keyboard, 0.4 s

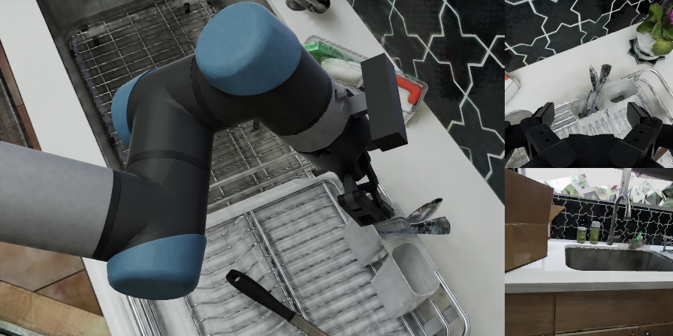R 148 620 327, 55 84 1, 3 0 -100, 85. Camera 1126, 0 88 48, 100 0 0

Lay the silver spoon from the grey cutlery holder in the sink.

> d49 f47 s7 k9 q3 l8
